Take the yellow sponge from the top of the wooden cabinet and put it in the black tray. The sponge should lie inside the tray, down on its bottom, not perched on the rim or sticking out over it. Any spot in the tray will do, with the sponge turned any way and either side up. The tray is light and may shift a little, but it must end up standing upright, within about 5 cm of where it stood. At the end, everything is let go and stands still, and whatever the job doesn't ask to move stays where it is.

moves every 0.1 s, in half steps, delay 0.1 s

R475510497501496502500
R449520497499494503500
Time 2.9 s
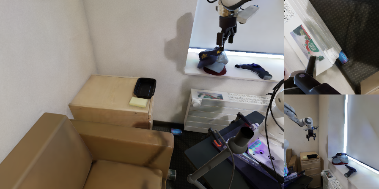C541 R610592451527596498427518434089e646506347

R422530495500490504500
R405538496499488507500
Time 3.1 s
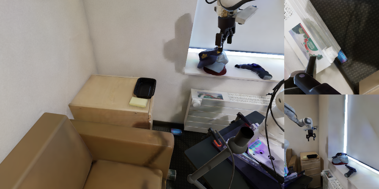C541 R606594451526596498429518431089e646506348

R399542496499490507500
R426532498499494507500
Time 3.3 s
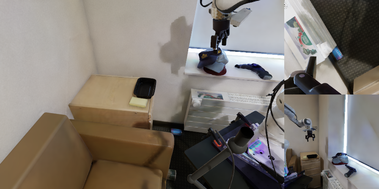C541 R601596450525597499431517429089e644506350

R426530500499494507500
R422528500499494507500
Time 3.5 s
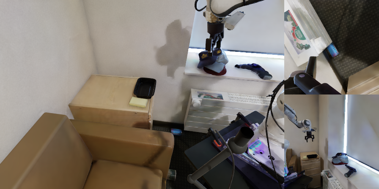C541 R594600449524597499434516427089e643505352

R409532499499492509500
R426524500499494507500
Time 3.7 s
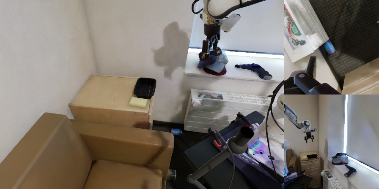C541 R591601449523597500435515426089e642505353

R423526502499494507500
R417528504499494507500
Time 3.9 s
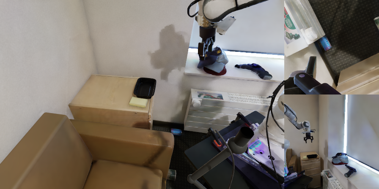C541 R584604448522598500437514424089e640505356

R406532502499492507500
R424524503498496505500
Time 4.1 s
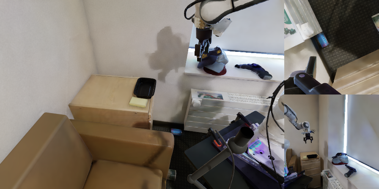C541 R579606448520598501439513422089e638506358

R421528502498494505500
R417530504497494508500
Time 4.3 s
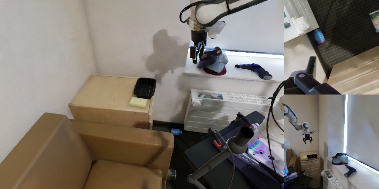C541 R574609448520598501441513420089e636506360

R406536502497492508500
R425526501499496507500
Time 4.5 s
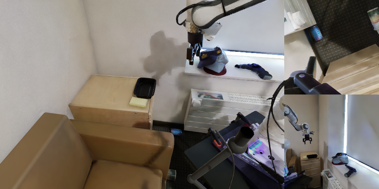C541 R570611447519598501442512419089e634506362

R421530502499494507500
R416532502497494508500
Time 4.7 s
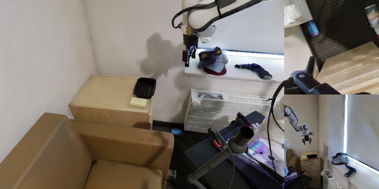C541 R565613447518598501444511418089e632507364

R406538502497492508500
R425530501496494506500
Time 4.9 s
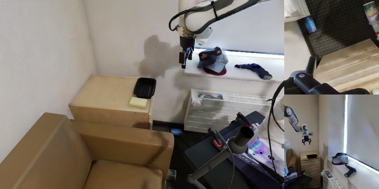C541 R559616447516599501446510416089e629507367

R421534502496494506500
R416536502497494508500
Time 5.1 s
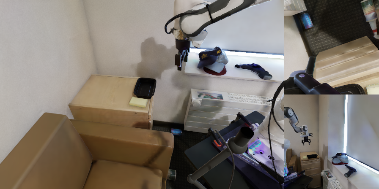C541 R554619446515599501449509415089e626508369

R406540502497492510500
R425532501499494507500
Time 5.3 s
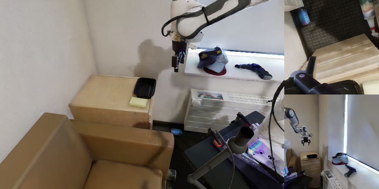C541 R550621446514599501450508414089e624509371

R422536500498494505500
R418538501499494507500
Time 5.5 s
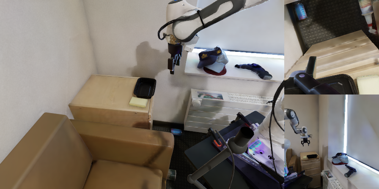C541 R545624446513599501452507412089e621510374

R408544503499492507500
R426534504498494505500
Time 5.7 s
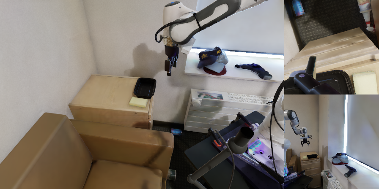C541 R539628445511599501455506411089e618512376

R426540504498494505500
R422544506499494507500
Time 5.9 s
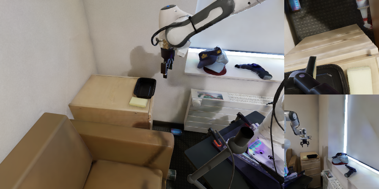C541 R535630444510599501456505410089e616513378

R411550504499492507500
R429538506500494504500
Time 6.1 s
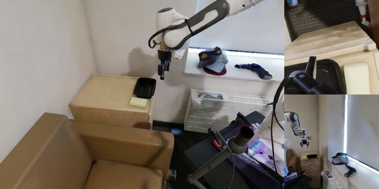C541 R531633444509600501458504409089e613515380

R426542504500492504500
R425546507500490506500
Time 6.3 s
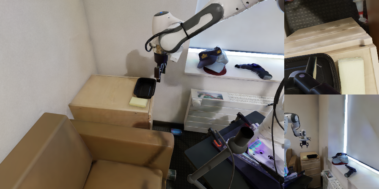C541 R526637443508600500460503409089e610517383

R417554508500488506500
R435542510502490504500
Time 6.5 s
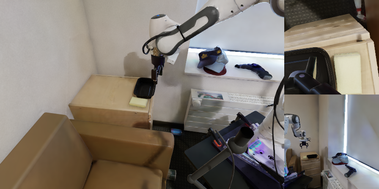C541 R520641443506600500461502408089e606520385

R433550510502488504500
R430554514502488504500
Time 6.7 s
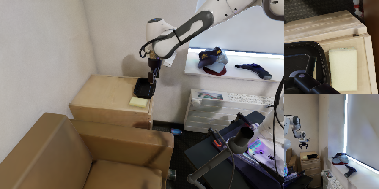C541 R517644442505600499463501407089e604522387

R427558513502486506500
R438548513502488504500
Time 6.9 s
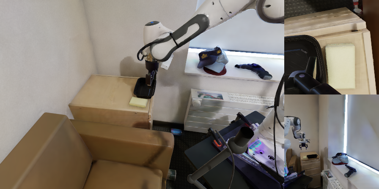C541 R513647442504600499465501406089e601525389

R444546512502488504500
R451540513502488504500
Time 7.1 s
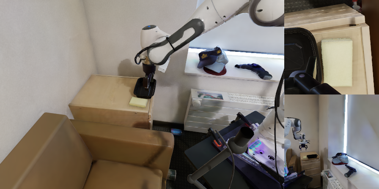C541 R509651442503600499467500406089e599528391

R456534514502488504500
R460530514502490504500
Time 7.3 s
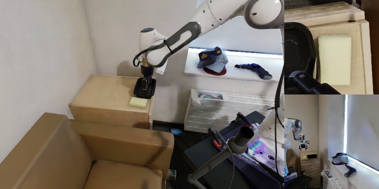C541 R506654442503600499468500405089e597530392

R464526513503490503500
R469522513503492503500
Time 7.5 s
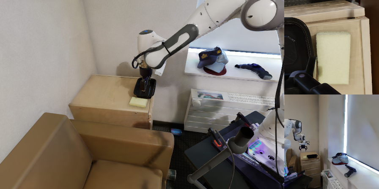C541 R505657442502600498469499405089e595532393

R472518511503492503500
R474516511503492503500
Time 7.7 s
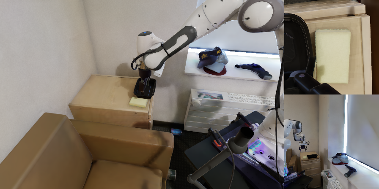C541 R503659442501600498470499405089e594533394

R476514510503492503500
R476514510503492503500
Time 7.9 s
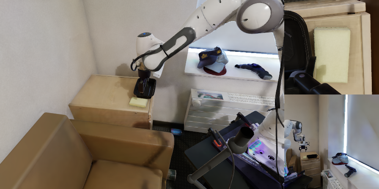C541 R502660442501600498471499404089e593534394

R479510511503494501500
R483506511503494501500
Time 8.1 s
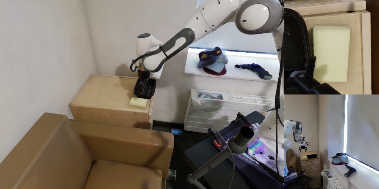C541 R501661442501600498472499404089e593535395

R485504511503494501500
R487502512503494501500
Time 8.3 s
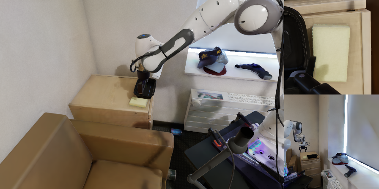C541 R501661442500600498472499404089e592536395

R489500511503494501500
R489500509
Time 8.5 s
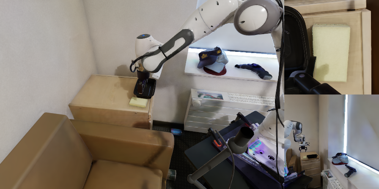C541 R501661442500600498472499404089e592536395

R490500508
R493500505
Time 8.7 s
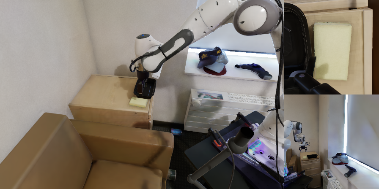C541 R500661443500600499474499404089e592536395

R497500503
hold
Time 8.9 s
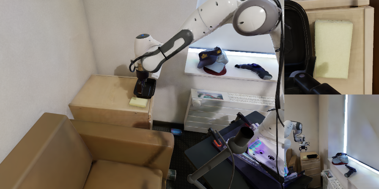C541 R499661443500600500474500403089e592536395

hold
hold
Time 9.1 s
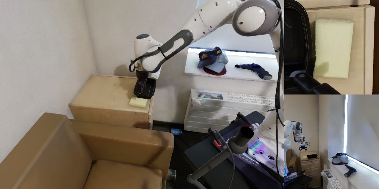C541 R499662443500600500474500403089e592537395

hold
R521520493500502500500
R543542489
R549546487500504500500
R557562485
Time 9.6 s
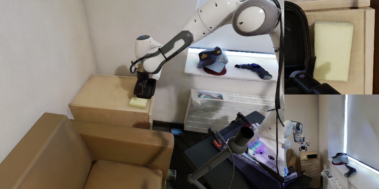C541 R502665442500600499474499403089e592537396

R559568486
R561576486
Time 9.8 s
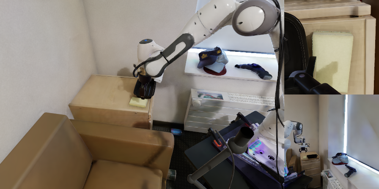C541 R504669442500600499474499403089e592537396

R551562488
R546568490
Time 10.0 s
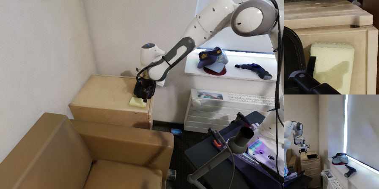C541 R508676440500600499474499403089e592538397

R537572491
R536582494
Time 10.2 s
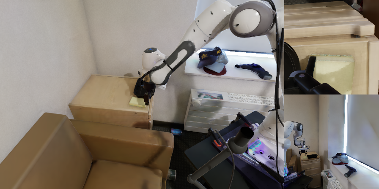C541 R510679440500600499475499403089e592539398

R529580497
R521574498502506499500
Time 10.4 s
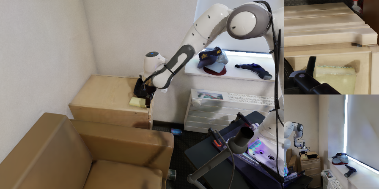C541 R512687439500600498475498403089e590542400

R507548501502506499500
R494526502504506498500
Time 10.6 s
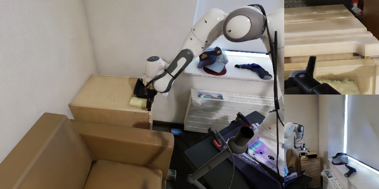C541 R514692438500600498475498403089e589545401

R474508506504506500500
R463498509504506500500
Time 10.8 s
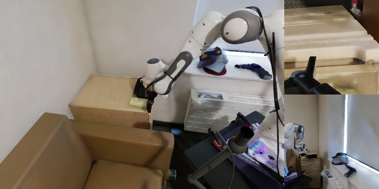C541 R512693438499600498475498403089e588547401

R449498508504506498500
R442500507503506497500
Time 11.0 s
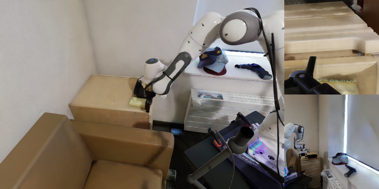C541 R508693439498600499475498403089e587548401

R437504504502506495500
R432506504502506495500
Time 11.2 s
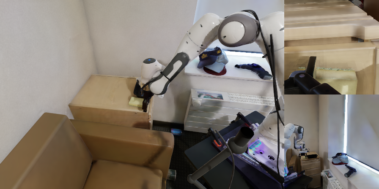C541 R504692439498600499476499403089e585550401

R432506504500508496500
R433506506500508496500
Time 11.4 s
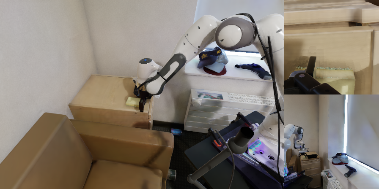C541 R500692439498600500476499403089e584552400

R450506505500508494500
R466504506500508494500
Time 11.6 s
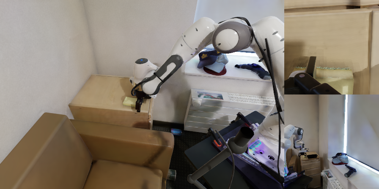C541 R495692439498600500476499403089e582555400

R486480503500506494500
R505452502500506496500
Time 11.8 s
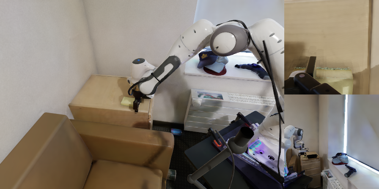C541 R491693439498600500476499403089e580557400

R503416514500506496500
R498384522498506494500
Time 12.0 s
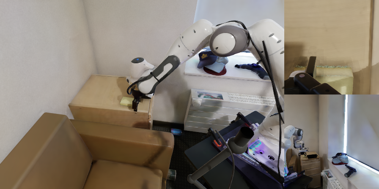C541 R491691440498600500475500403089e580556399

R487388531498506494500
R480408530496506495500
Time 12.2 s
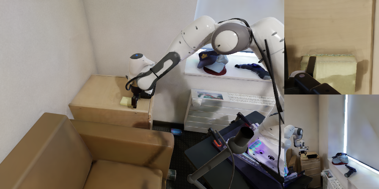C541 R489681444498600502475501403089e582554399

R479440522494504496500
R479466513494504496500
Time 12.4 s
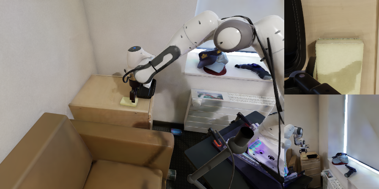C541 R487675447499600503474502403089e582552399

R483484505493502499500
R479494502493502499500
